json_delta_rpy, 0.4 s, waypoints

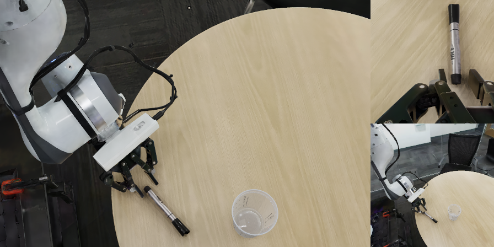R 396 69 24, 34 -58 -74, -87 -50 0, 36. Camera 413 -234 1114, 9 36 -93, 97 -23 0

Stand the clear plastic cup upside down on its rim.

{"arm": {"position": {"x": 36.7, "y": -0.2, "z": 74.3}, "rotation": {"roll": -4.9, "pitch": -2.4, "yaw": -1.2}, "grip": 0.45}}
